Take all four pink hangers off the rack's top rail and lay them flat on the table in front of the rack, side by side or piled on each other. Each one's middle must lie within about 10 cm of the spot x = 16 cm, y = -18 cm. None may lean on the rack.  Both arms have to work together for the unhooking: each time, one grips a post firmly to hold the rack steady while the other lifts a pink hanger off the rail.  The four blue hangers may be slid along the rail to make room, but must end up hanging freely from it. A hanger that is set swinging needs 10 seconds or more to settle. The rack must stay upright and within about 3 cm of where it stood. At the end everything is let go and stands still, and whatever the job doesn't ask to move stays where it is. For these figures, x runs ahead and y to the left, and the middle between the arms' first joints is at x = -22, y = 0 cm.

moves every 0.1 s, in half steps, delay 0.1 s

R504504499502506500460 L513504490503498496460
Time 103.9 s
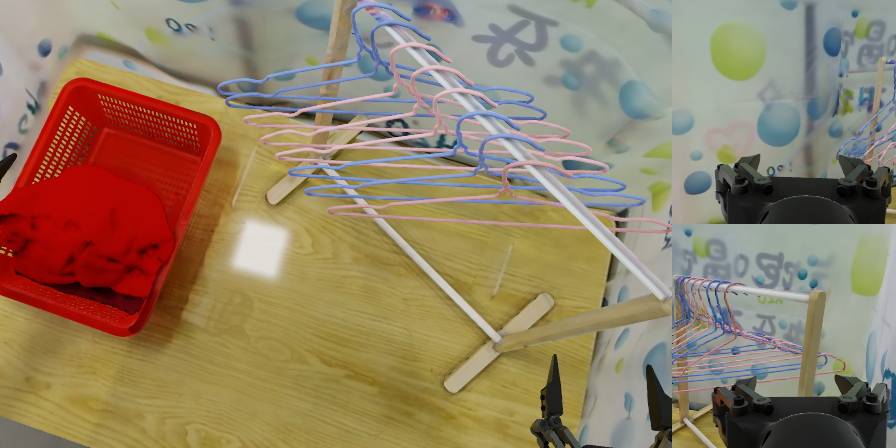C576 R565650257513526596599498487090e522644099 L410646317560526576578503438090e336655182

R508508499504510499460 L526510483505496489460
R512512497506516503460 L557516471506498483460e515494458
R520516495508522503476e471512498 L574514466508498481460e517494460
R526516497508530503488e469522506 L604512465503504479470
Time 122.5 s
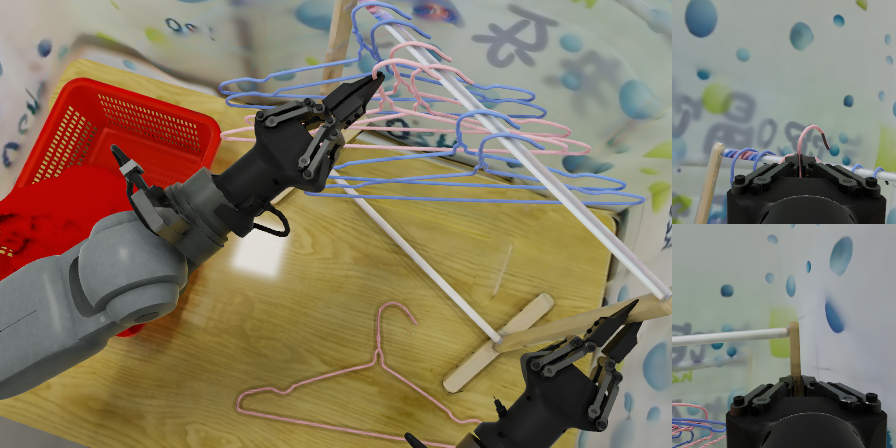C576 R574642268569481570572505431010e509674126 L512626320578481560558487420005e378675246

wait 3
L488492502
L476486503498498498497
L456474506496494497497
L444468507493494495497
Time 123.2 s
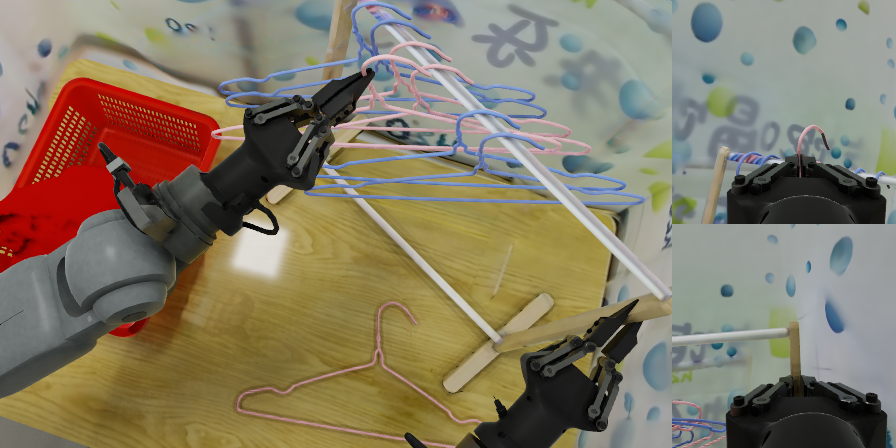C576 R574642268569481570572505431010e509674126 L508625321578482560559486420005e375674245

L422464508491492493497
L408466508489488493497
L402476502487486494497
L399482499485486494497
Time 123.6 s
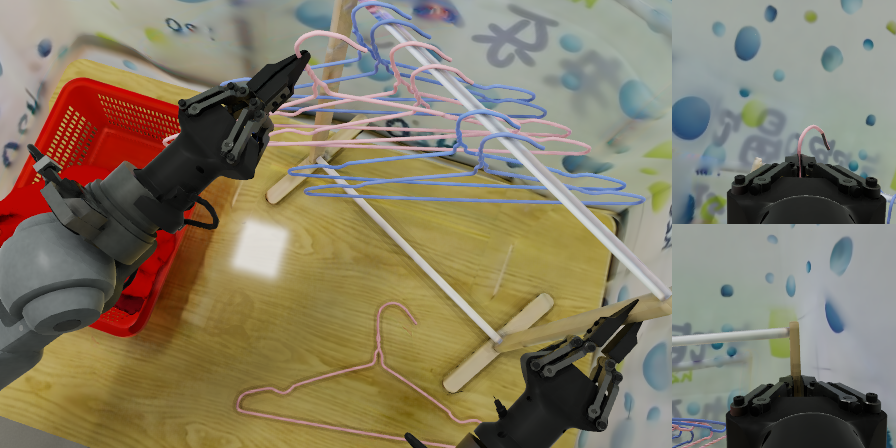C576 R574642268569481570572505431010e509674126 L492619322573484567563477426004e368674240

L398498493479488493497e460504439
L400506487475488493497e457502433
L422526476471494494497
L445536467469498494497
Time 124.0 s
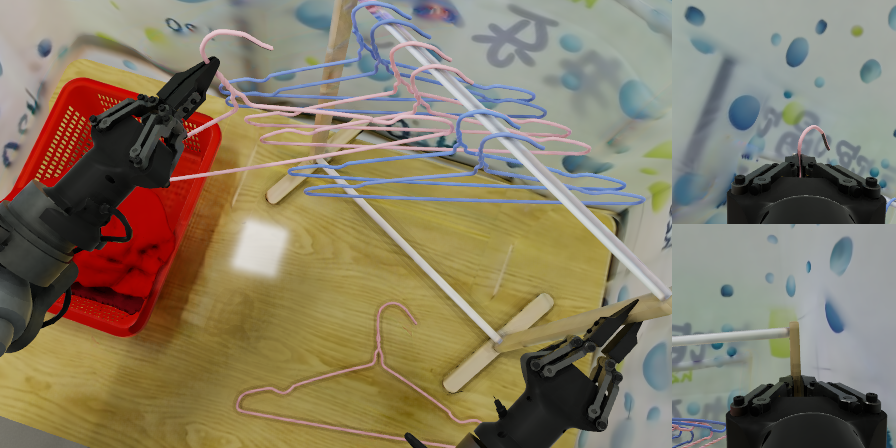C576 R574642268569481570572505431010e509674126 L471621319567494574567460437004e359675228

L485562458465504496497
L516572450465510496497e475490477
L544590448466514498497e475488497
L558600446466516504497
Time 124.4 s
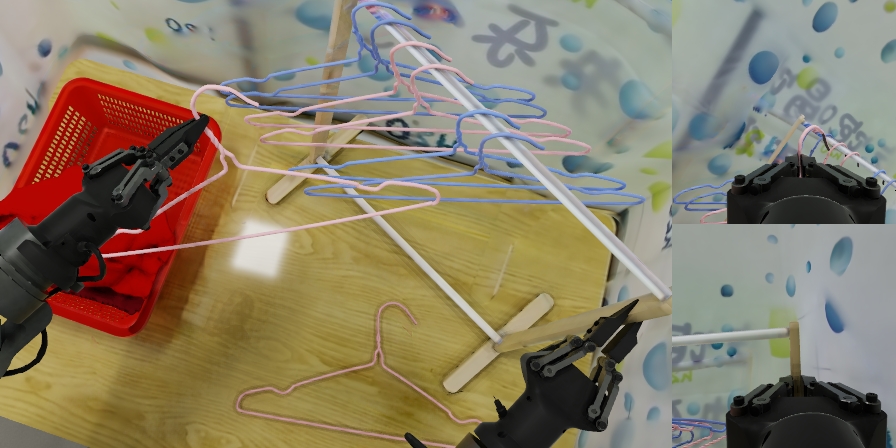C576 R574642268569481570572505431010e509674126 L471633311570509571563445445004e356674221

L562612452467516506497
L561612456469516506497e505500511
L557620460467514506497e501496522
L554622465469514510497
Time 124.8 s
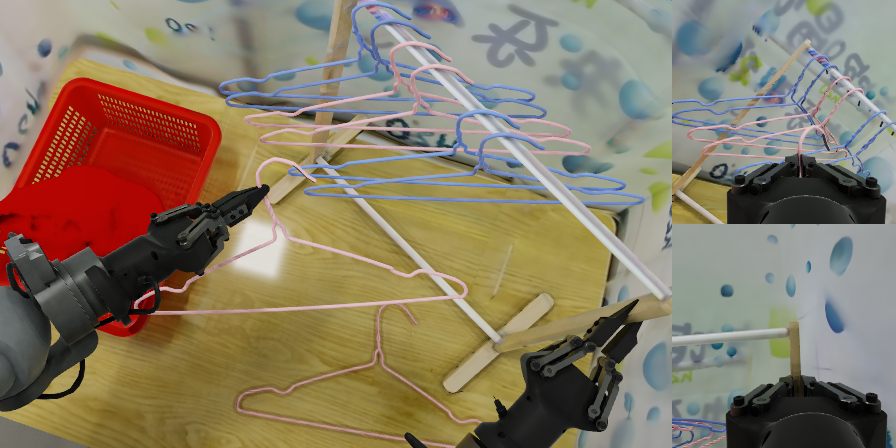C576 R574642268569481570572505431010e509674126 L485657300578528556558433453004e357675221

L552624465469514510497
L552622467469512510497
L550622465469512510497e516500534
L550622461471512510497e511496543
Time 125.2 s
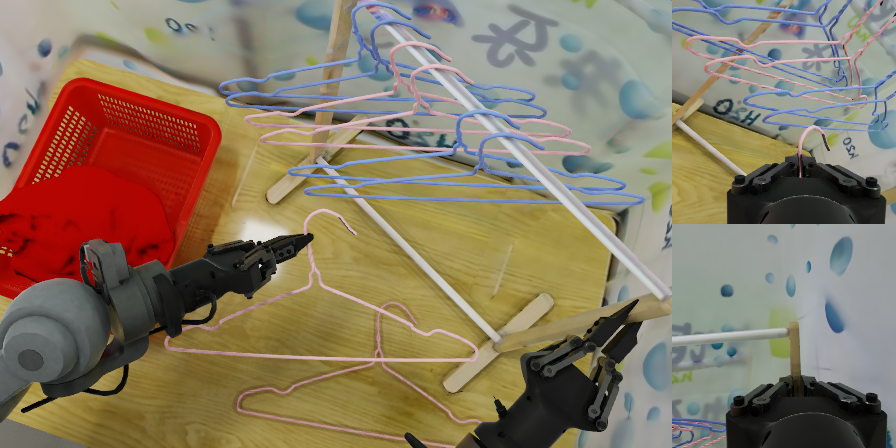C576 R574642268569481570572505431010e509674126 L495678293580542542558428461004e361676224

L546626462471512512497
L551622457469512510497
L553620457469512510497e541506535
L553620457469514512497e542502547
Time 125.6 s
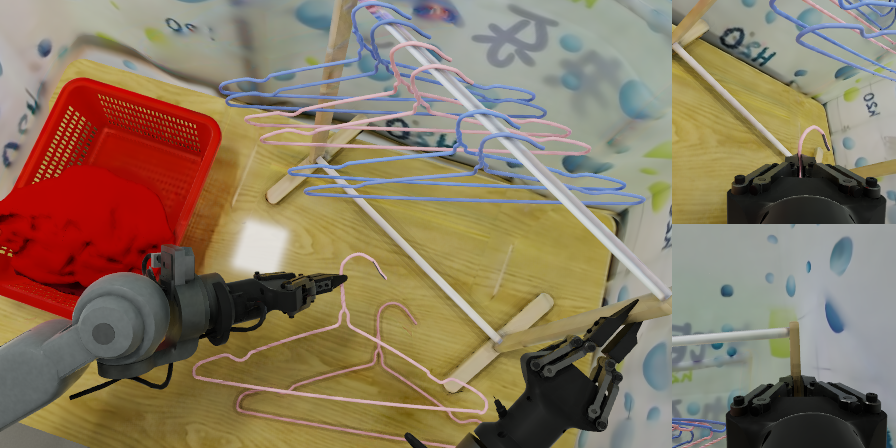C576 R574642268569481570572505431010e509674126 L505701284580554524559425472004e367677229

L544614466473512513497
L538604469477510511497
L527592476483506506497e529496535
L518582486487504506497e517490540
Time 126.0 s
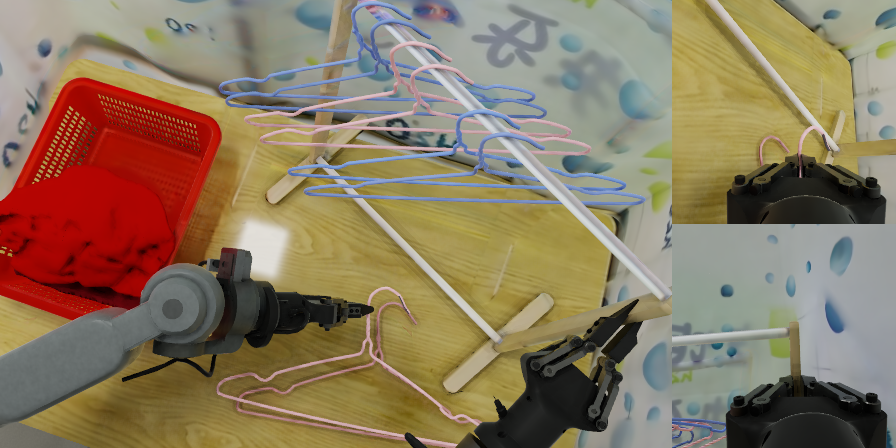C576 R574642268569481570572505431010e509674126 L515724276578562505562424481004e376678236

L505570495493502507497
L504556498
L503538496e503492522
L502528498e498488529
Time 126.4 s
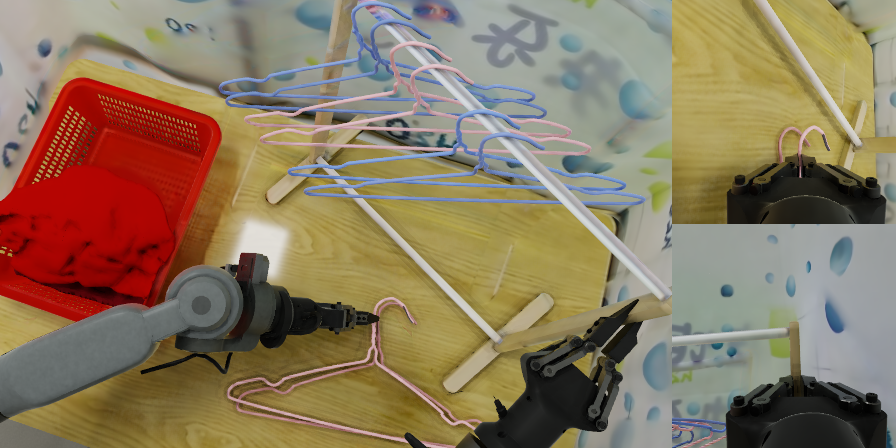C576 R574642268569481570572505431010e509674126 L516734275577564503563425483004e378677240

L498516502
L496510501
L496508502
L496506502
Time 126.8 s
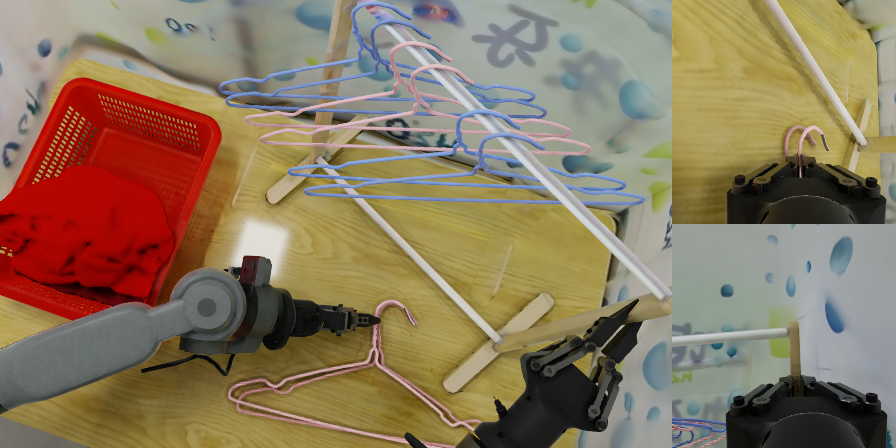C576 R574642268569481570572505431010e509674126 L516736275577564503564425483004e377676243

L498506502
L498506500
L498506500
L498504500
L498504500
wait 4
L498500500498502500515
L498500500498502500515
L492484501502500498512
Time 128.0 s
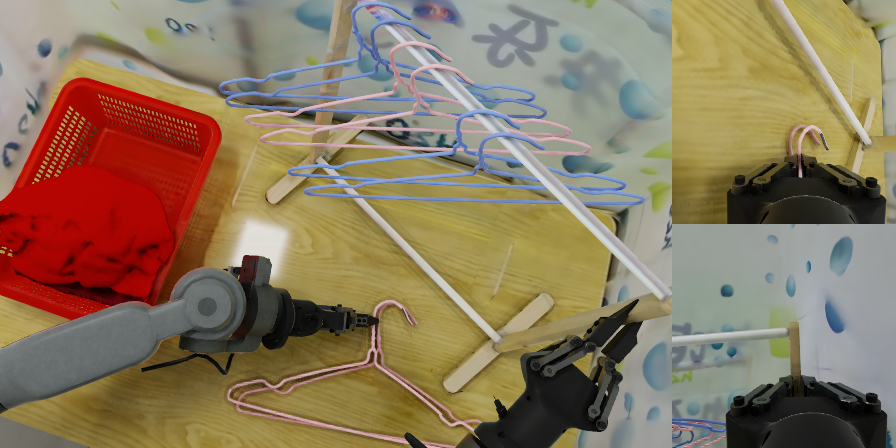C576 R574642268569481570572505431010e509674126 L516737275576565502564425483015e376675244

L484470498503498496500e465484512
L483450496510494487500e450484500
L489434491516492480500
L495428480521490475500
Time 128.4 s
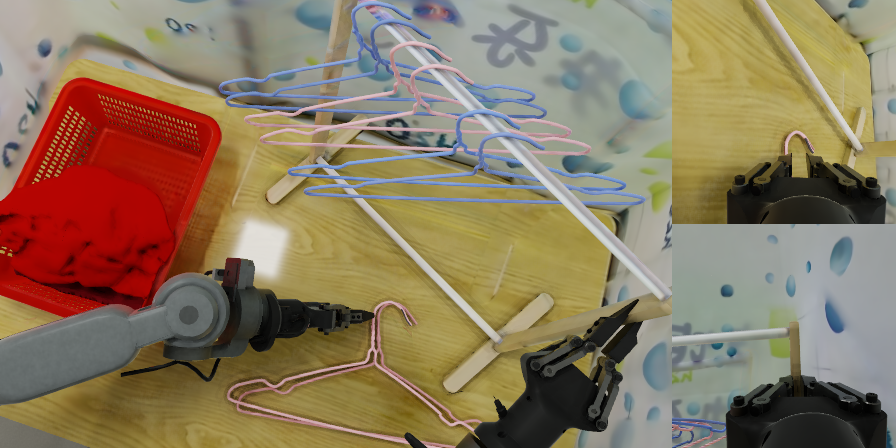C576 R574642268569481570572505431010e509674126 L512730275580559511560422481018e369674242

L500424484525488473500
L502426482524488471500
L502430484524488471500
L500436486525488473500
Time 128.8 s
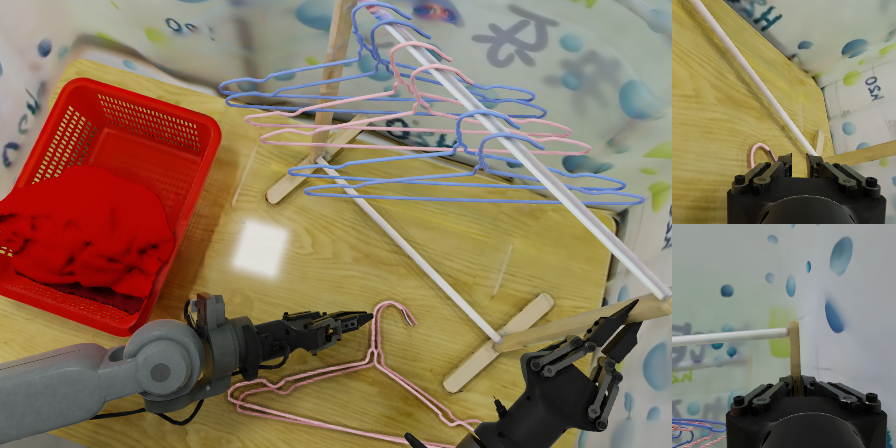C576 R574642268569481570572505431010e509674126 L512717275587541528548417471018e362674235

L499436490525488473500e487508447
L495436493527488474500e491510447
L494434497527486474500
L488434502527486474500
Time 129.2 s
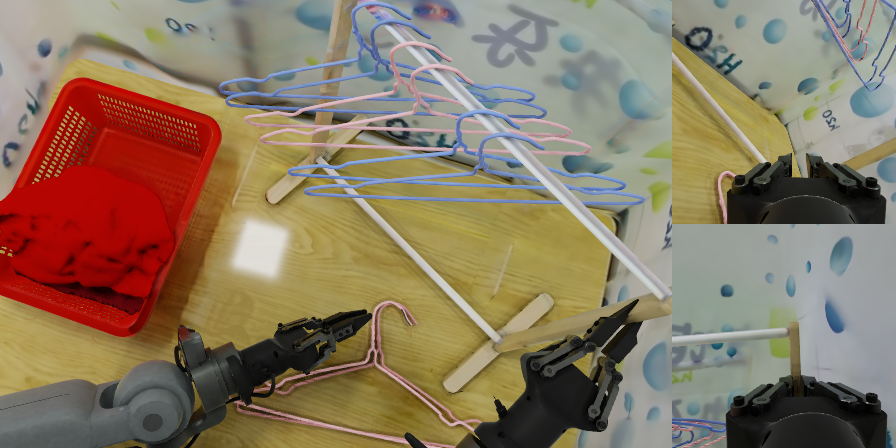C576 R574642268569481570572505431010e509674126 L510702274589513544534417456018e359675225

L484438502527488476500
L479444507530488480500
L475444511532486482500
L474446515532486484500e507508463
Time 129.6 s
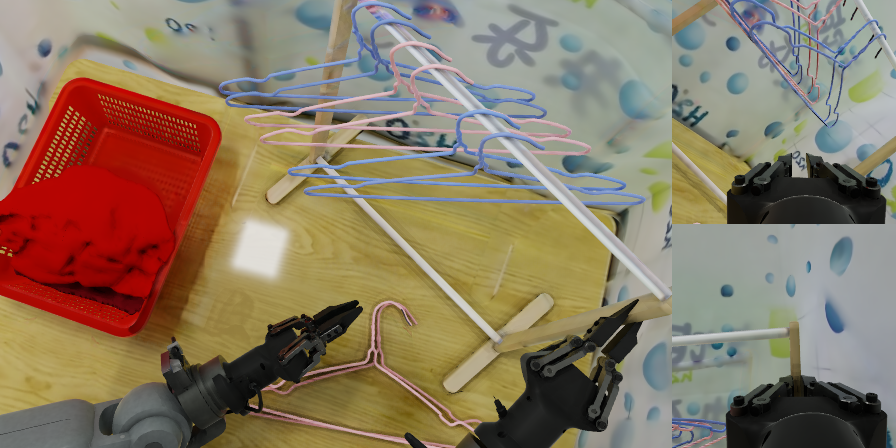C576 R574642268569481570572505431010e509674126 L506689276584488553527424441018e358676219

L472450518532486486500e513510458
L471454524535484490500
L473460528536486495500
L480456533536486499500e520510469
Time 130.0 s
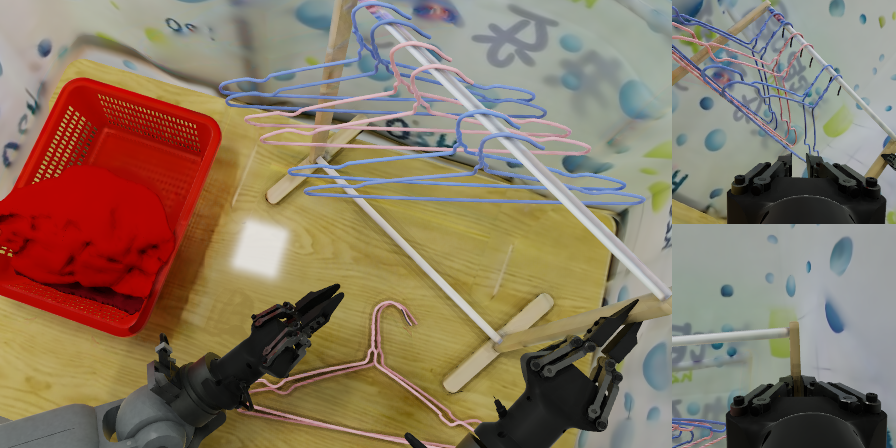C576 R574642268569481570572505431010e509674126 L501680279577469556528438427018e360677214

L483450540537486503500e525514462
L493444555532484512500
L501434570533484518500
L516406581525488521500
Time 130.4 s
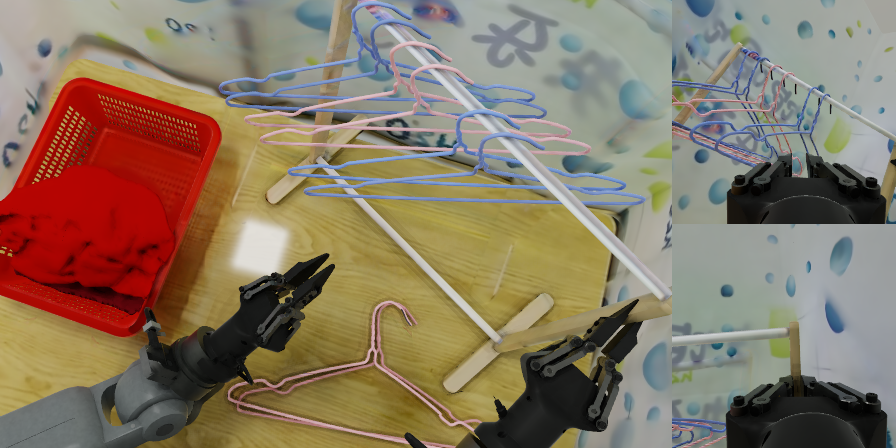C576 R574642268569481570572505431010e509674126 L499668290574460554541464416018e364679213

L527404587517490526500e529508537
L535394584513490525500e542510543
L539398588505490524500
L542408573505494520500
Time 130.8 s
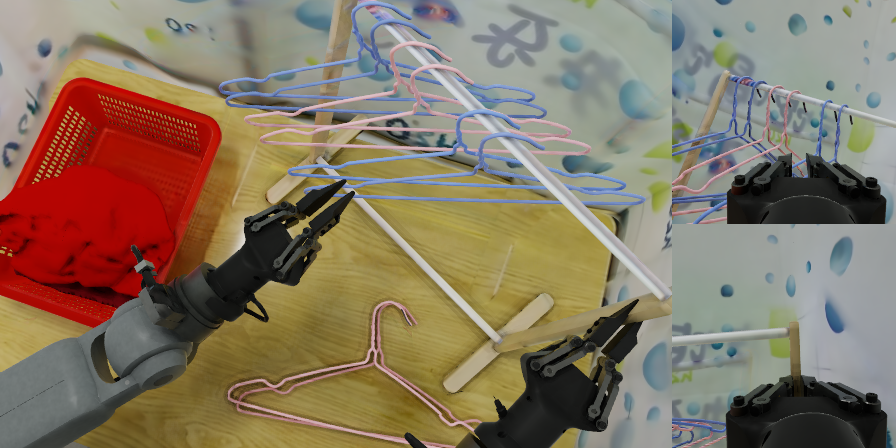C576 R574642268569481570572505431010e509674126 L506652307578473557553480418018e371680222

L538418562504496516500
L534446546500496512500
L529454537501498506500
L523472521
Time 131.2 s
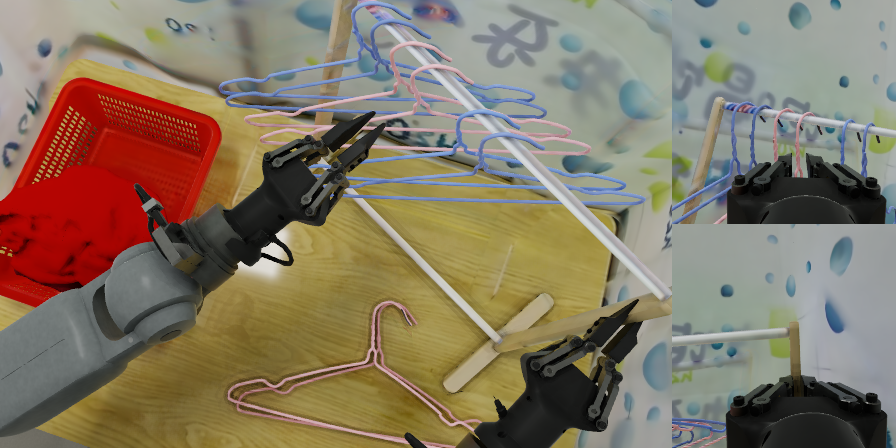C576 R574642268569481570572505431010e509674126 L512641317578479559557486419018e378680233

L516488516
L511498509
L506500501
L504500498
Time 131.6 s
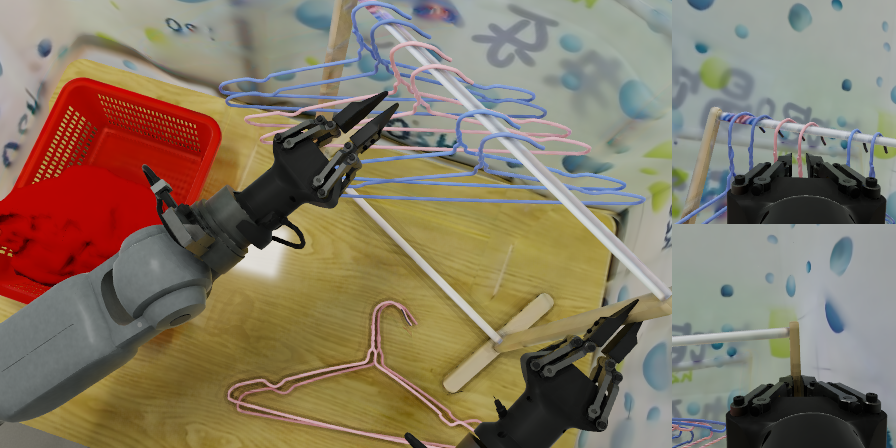C576 R574642268569481570572505431010e509674126 L515638320578479559557487419018e382680237

hold
hold
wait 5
L506498503
L511496509500500502500
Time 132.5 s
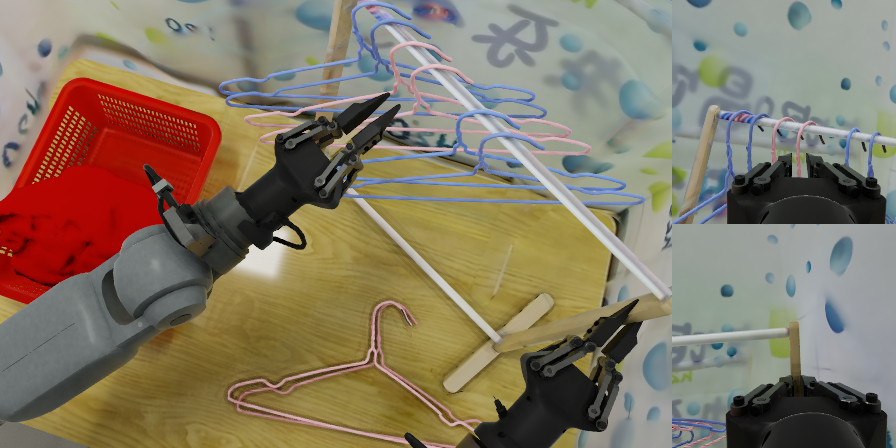C576 R574642268569481570572505431010e509674126 L515638320578479558557486419018e383679237

L520496516
L525494521
L525496519e514488532
L520500516e506488533
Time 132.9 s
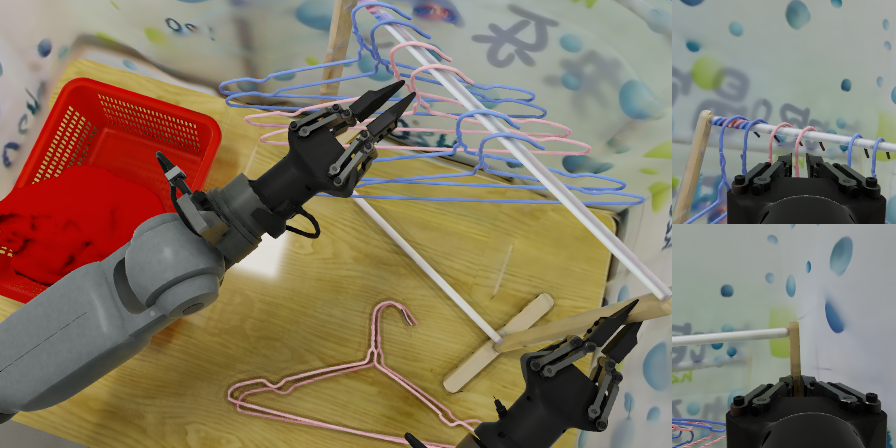C576 R574642268569481570572505431010e509674126 L519636322579479558557487419018e386679240

L514502512
L507504509
L503502506
L501504504e497496510
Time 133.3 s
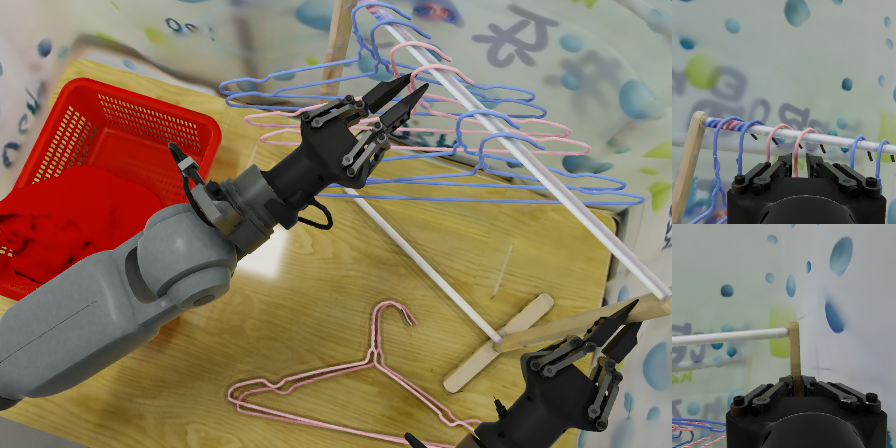C576 R574642268569481570572505431010e509674126 L522636324579480558557487419018e387677244

L501504504e495496509
L499506504
L499506504
L499504504
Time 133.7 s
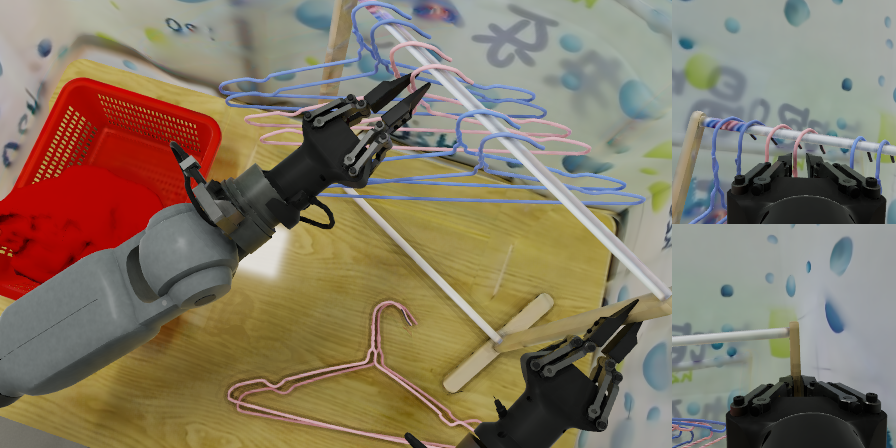C576 R574642268569481570572505431010e509674126 L522636324579480558557487419018e387677245

hold
hold
hold
hold
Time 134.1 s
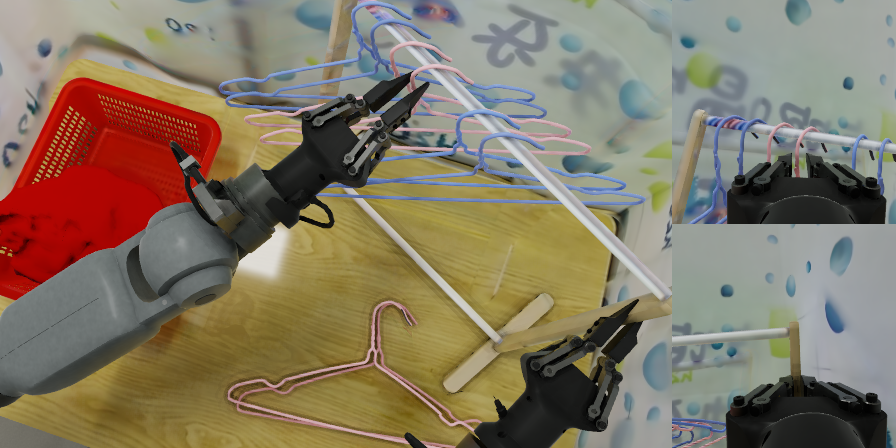C576 R574642268569481570572505431010e509674126 L522636325579480558557487419018e387677245

hold
L500500498500500500482
L500500498500500500482
L500500498500500500491
hold
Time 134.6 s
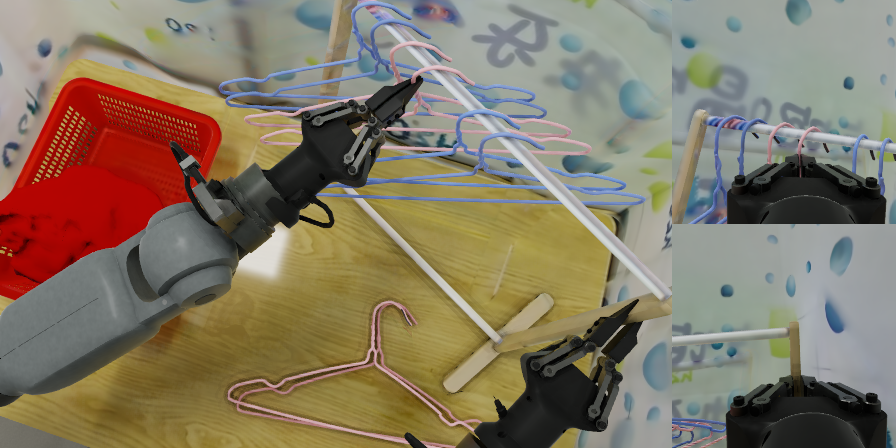C576 R574642268569481570572505431010e509674126 L522636325579480558557487419004e387677245

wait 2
L498492500
L494486501
L486476502
L478470505
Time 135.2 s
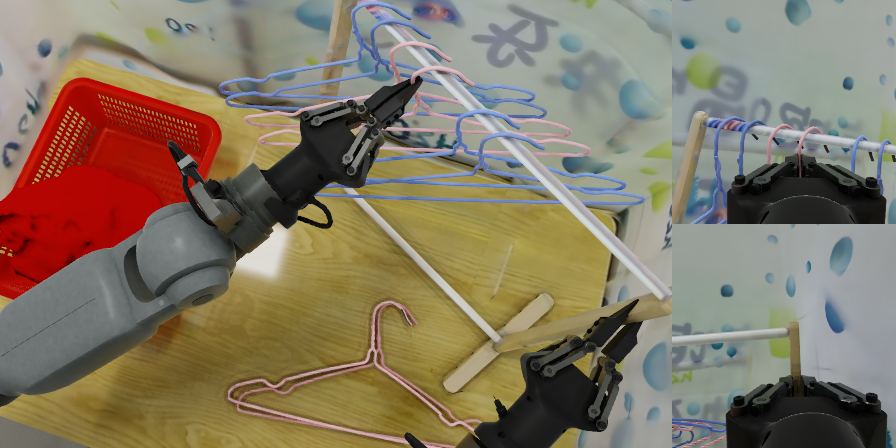C576 R574642268569481570572505431010e509674126 L521635324579481558557487419005e386677246

L470464506e474488515
L464464505e470488514
L454464504
L448466505
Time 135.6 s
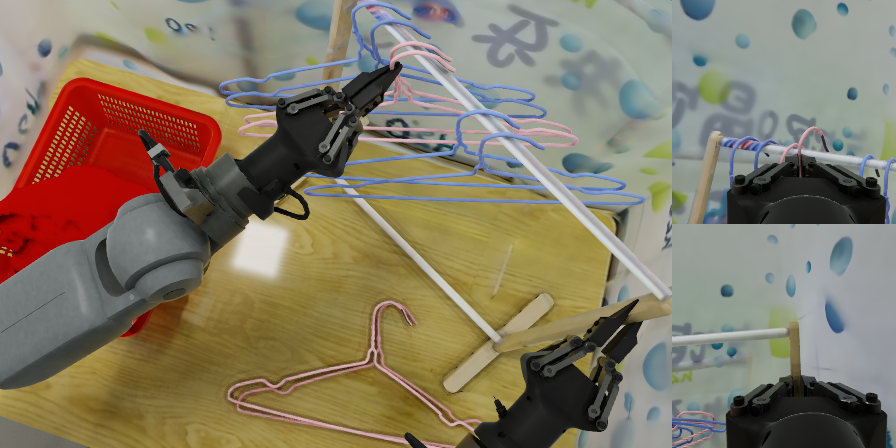C576 R574642268569481570572505431010e509674126 L514629325579480559557487419005e381675247

L454476504
L466484502
L482494500
L492496501
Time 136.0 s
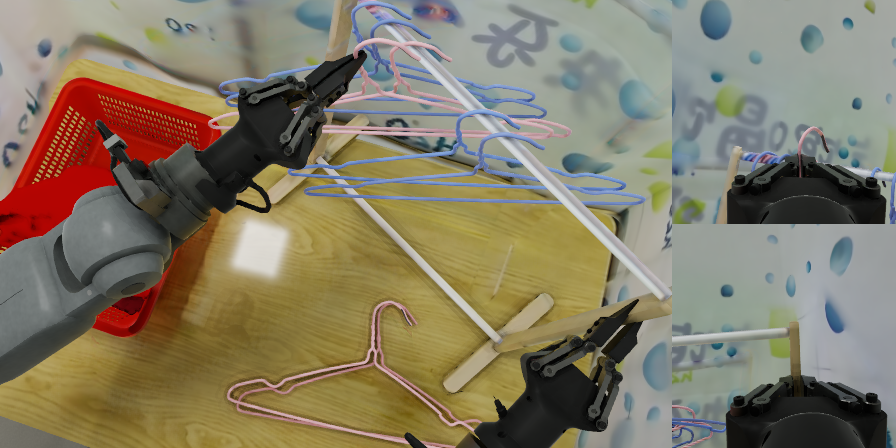C576 R574642268569481570572505431010e509674126 L507626326579480559557487419005e375674247

L500496498
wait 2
L486492500498500498497
L471490498494498497497
L446484501489496495497
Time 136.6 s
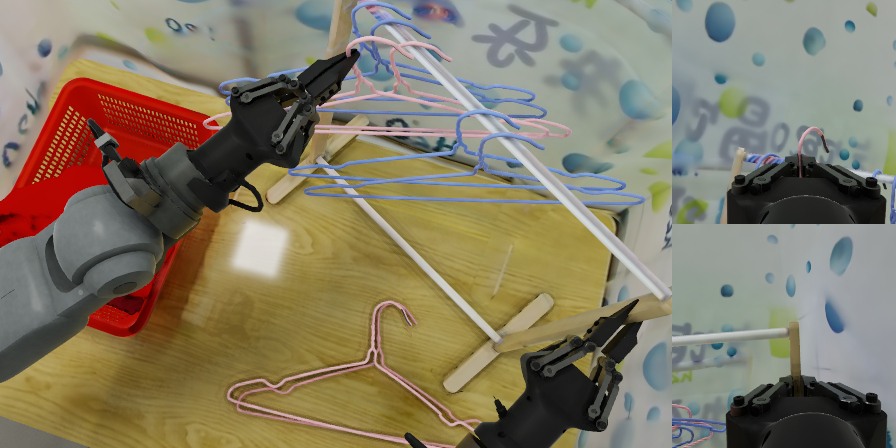C576 R574642268569481570572505431010e509674126 L505625326578481559557485419005e373674246

L430482501487494494497
L405476510485490492497
L393478512481490490497
L386484504476488489497
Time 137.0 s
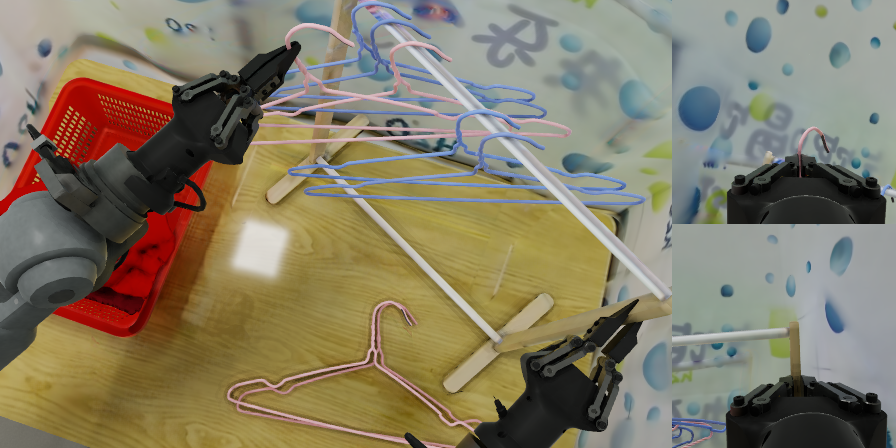C576 R574642268569481570572505431010e509674126 L486622328574485565560471425005e365674238

L388494492472490489497e459504429
L421514468469496492497e469506429
L448528454469498492497
L488554441467504496497
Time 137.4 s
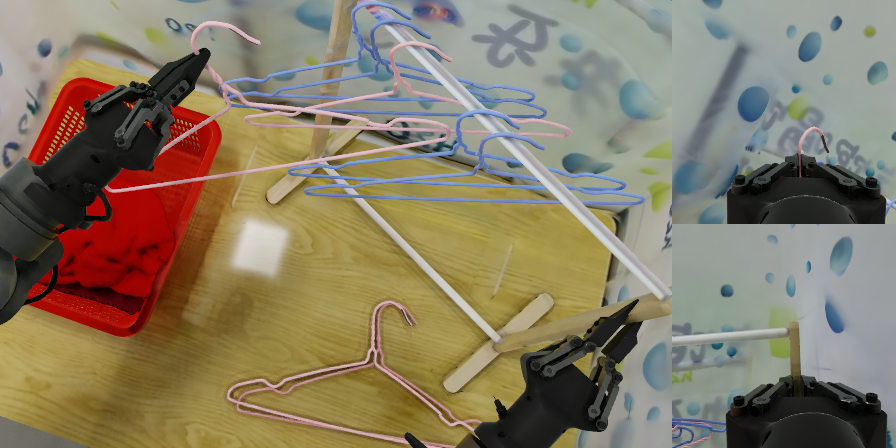C576 R574642268569481570572505431010e509674126 L470625322571495570560451436005e357674226

L513574440466508498497e479496462
L537590443466510502497e482494482
L550602445469512506497
L560608448469514506497
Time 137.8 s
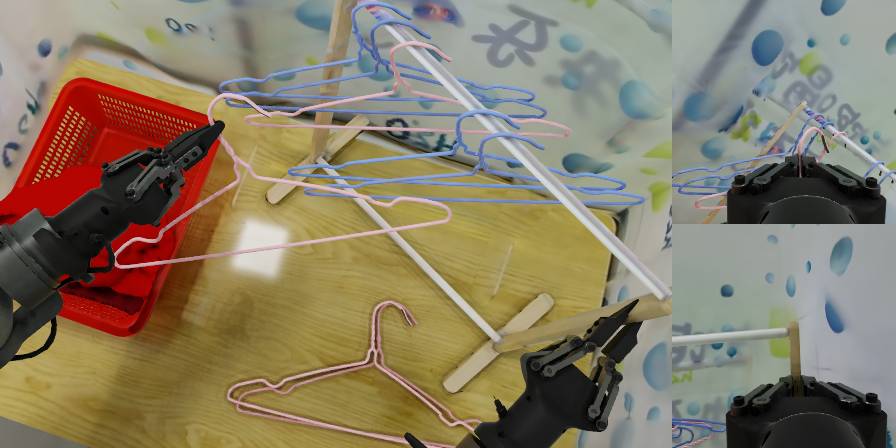C576 R574642268569481570572505431010e509674126 L474640312575510566557439445005e355674220

L559614454469512508497
L557616454469512510497e505500520
L554614453467512510497e500496530
L551616455469514512497
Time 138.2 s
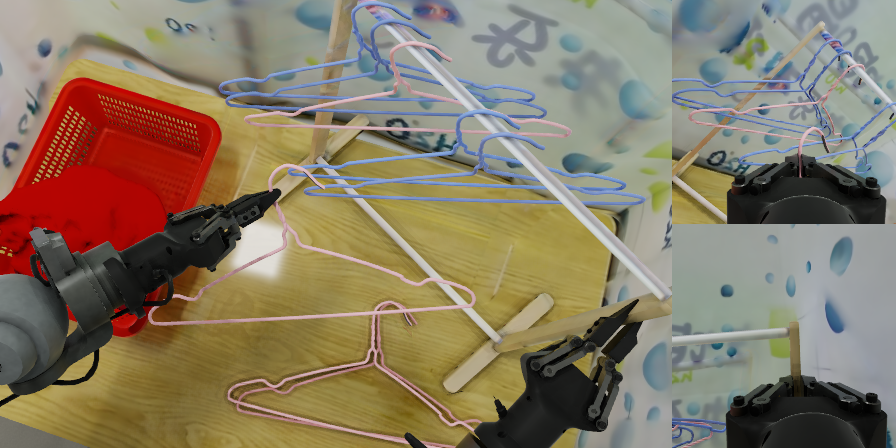C576 R574642268569481570572505431010e509674126 L486662302579528554556431454005e358675220

L553614455471514510497
L551616459471510510497
L551618459471510510497e522504531
L553618459471512510497e521500542
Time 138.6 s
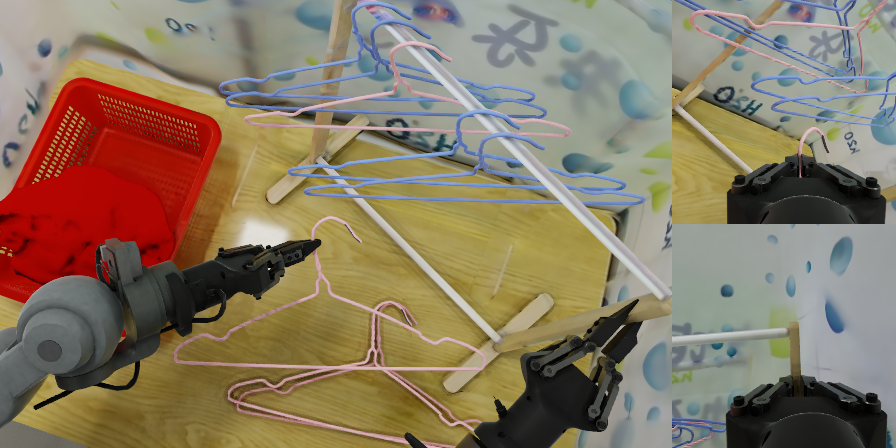C576 R574642268569481570572505431010e509674126 L498686291582544537556425466005e363677223

L550622461471512514497
L553620459470510514497
L555616457467510512497e551508540
L550608461471510512497e541500549
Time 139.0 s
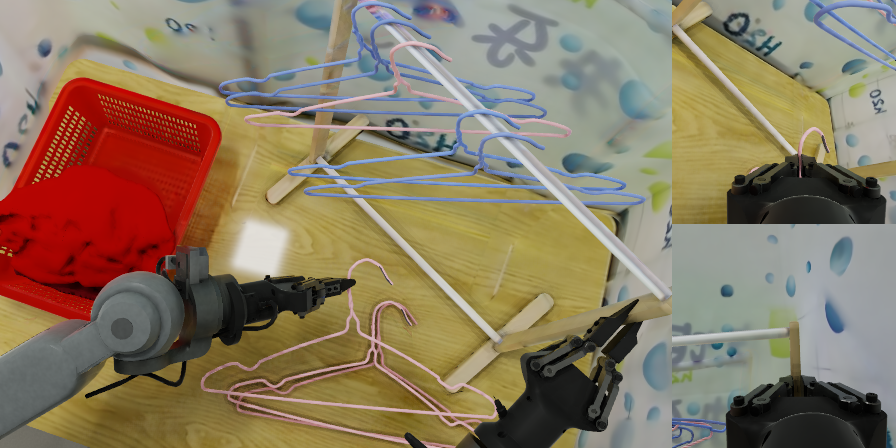C576 R574642268569481570572505431010e509674126 L509709282580557519560423478005e371679229

L539604473477510513497
L529590478483508508497
L520580483487504506497
L511566491493502505497e507490535
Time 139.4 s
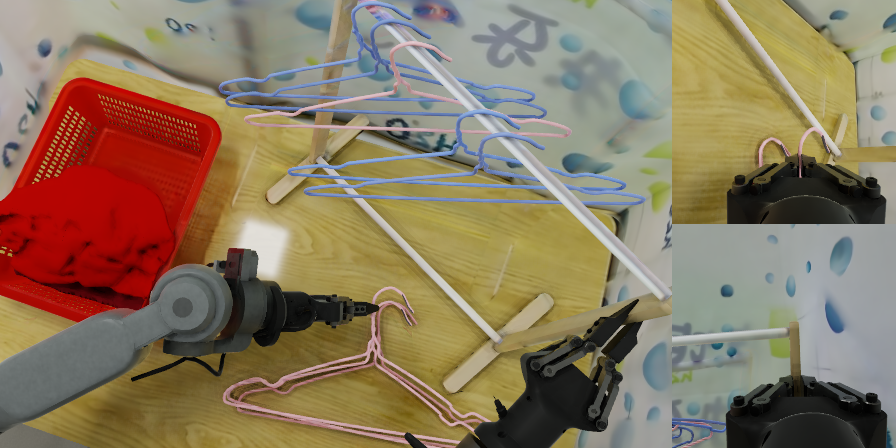C576 R574642268569481570572505431010e509674126 L515724278578562508563424484005e377679235

L507552493e499484540
L498540502
L498532498
L498516502
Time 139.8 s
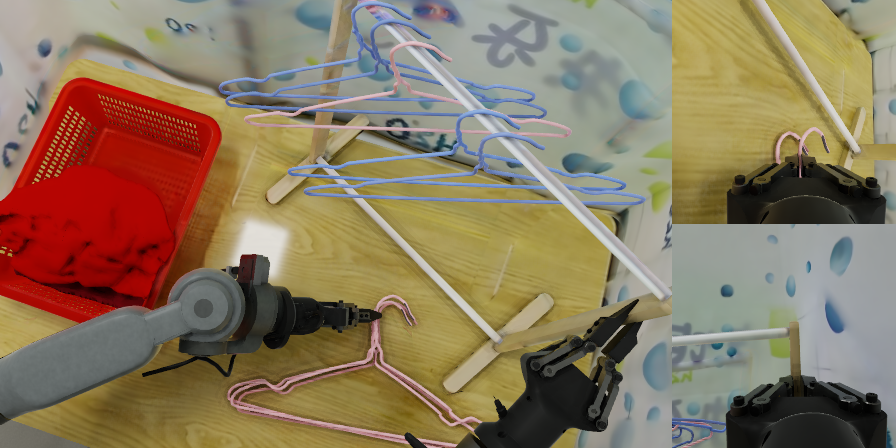C576 R574642268569481570572505431010e509674126 L517733276577563506564424485005e378678240

L500506500e500494514
Le500494514
hold
hold
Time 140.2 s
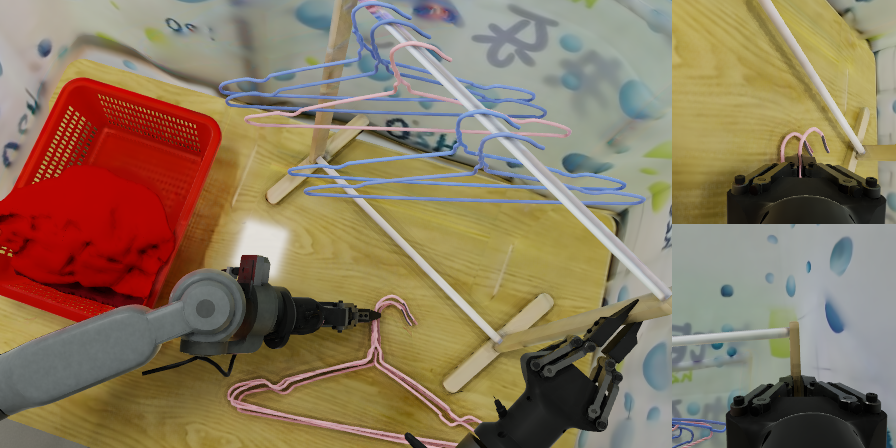C576 R574642268569481570572505431010e509674126 L517734276577564506564424485005e378677241

hold
hold
L500502500498500500515
L498500500498500500515
L490488499502500498512
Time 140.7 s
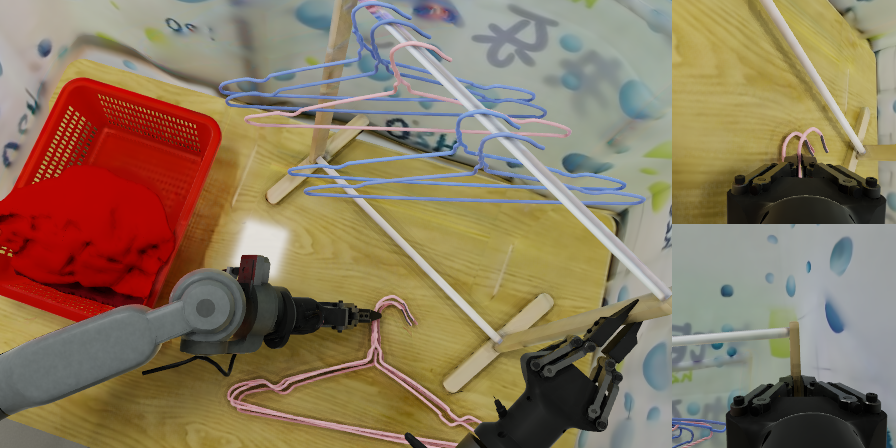C576 R574642268569481570572505431010e509674126 L517735276577564505564424486015e376676241

L480474499504498498500e465486510
L479456497511494489500e451486496
L485442492518492482500
L492436483521488475500
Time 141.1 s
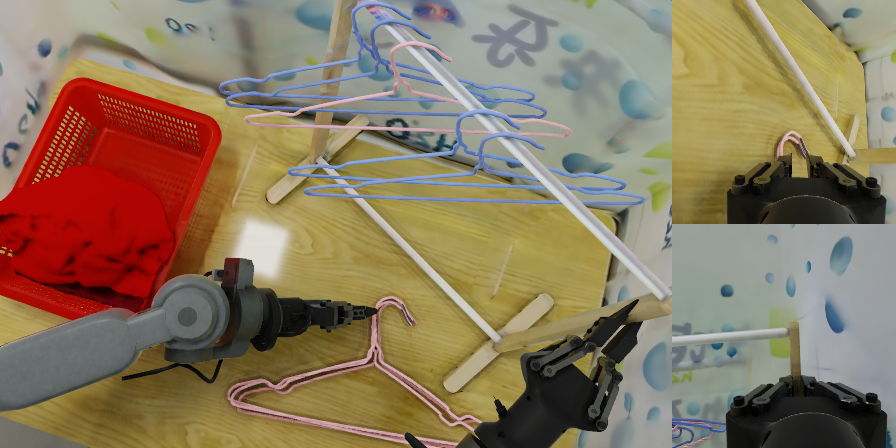C576 R574642268569481570572505431010e509674126 L513727277581557514559421482018e370675240

L498430486523486473500
L500434486524486471500
L500438488526486470500
L498446486525486473500
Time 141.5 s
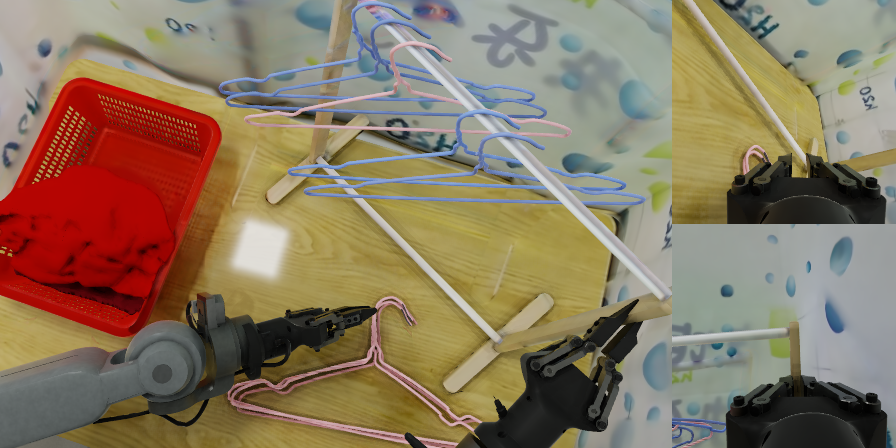C576 R574642268569481570572505431010e509674126 L513714276588534533544415471018e363675231

L497444488525486475500
L495444493527486474500e495510448
L493442495527488474500e503512447
L486448502527486476500
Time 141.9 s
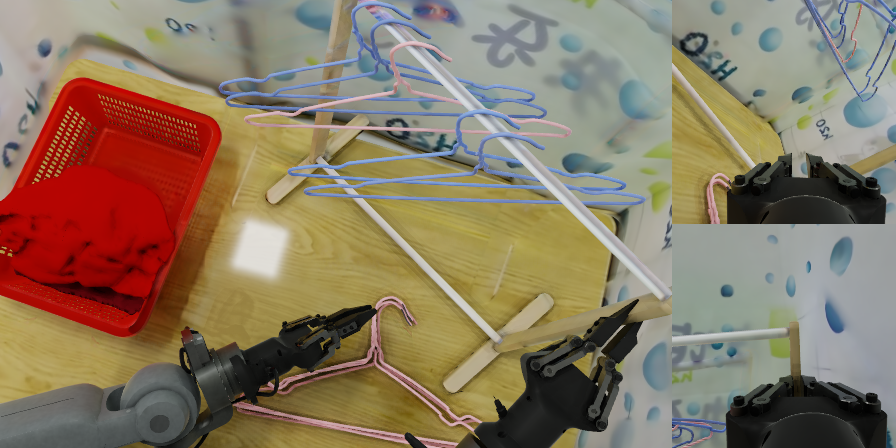C576 R574642268569481570572505431010e509674126 L512701275588509546531415457018e361677222

L481448508529484478500
L477448507532484480500
L475450509532484482500
L471452512532484486500
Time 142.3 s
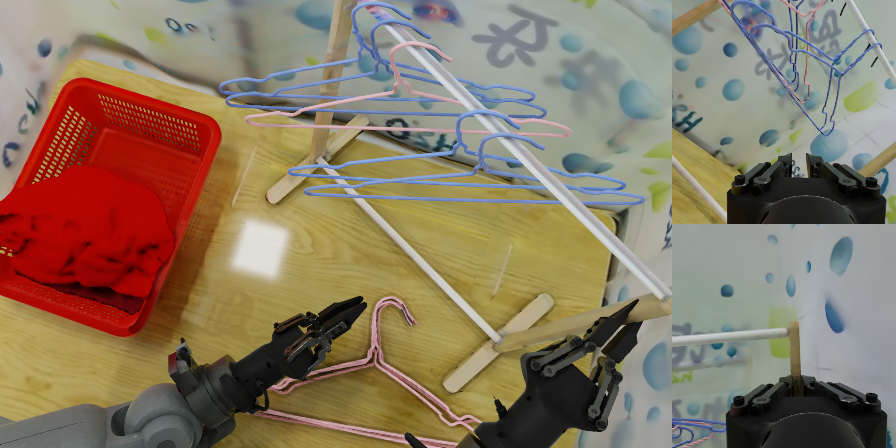C576 R574642268569481570572505431010e509674126 L507688277582482555524423440018e362678215

L470452514535486490500e513508458
L468452516536486495500e514508452
L465456523536482497500
L468450532537482503500
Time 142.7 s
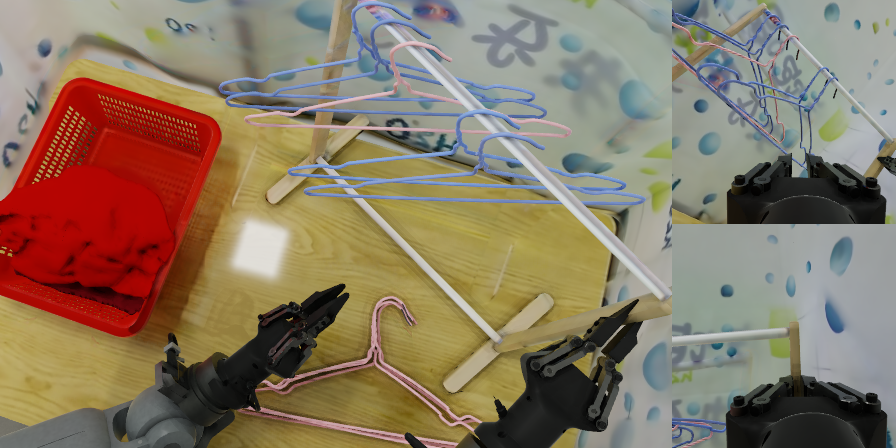C576 R574642268569481570572505431010e509674126 L502679279576465555526438426018e364679209

L475448539535484510500e511504474
L482430563532484516500e512504480
L488422580529484521500
L500408595523486523500
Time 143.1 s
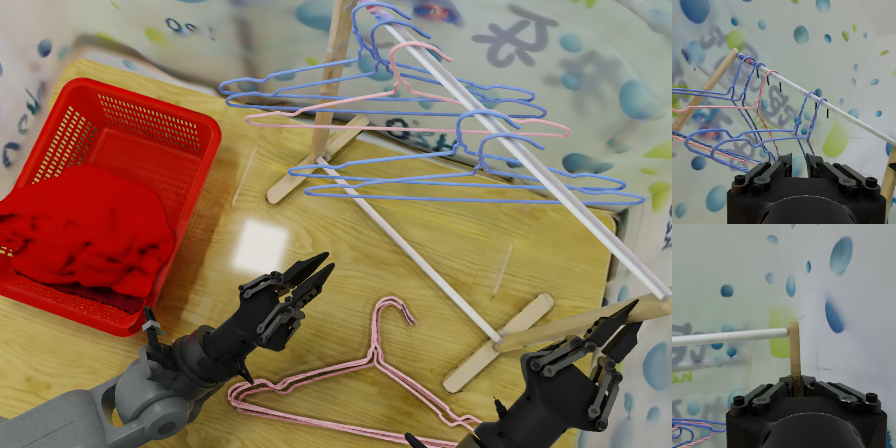C576 R574642268569481570572505431010e509674126 L498668288574459554539462416018e366680208

L513406601515488526500e517504554
L523404600509490525500e532506562
L525406602505490522500
L529418589504494518500
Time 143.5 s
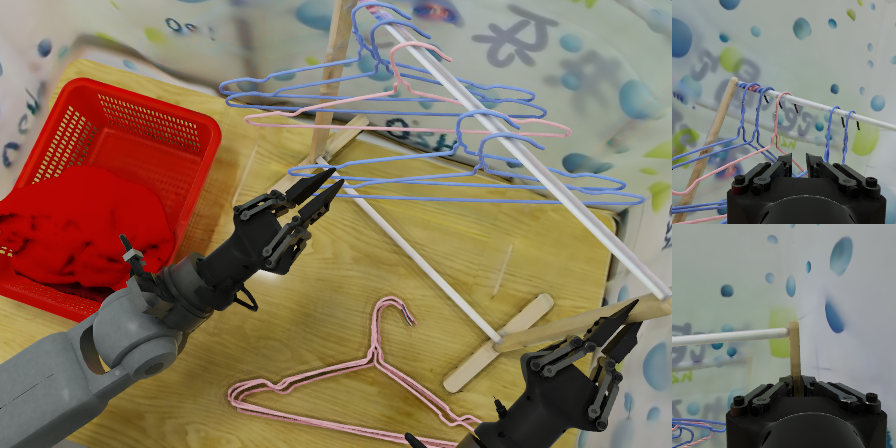C576 R574642268569481570572505431010e509674126 L502651311577472557553480418018e370680221

L530430577502496516500
L526450559500496512500
L524460545501496506500
L520480530
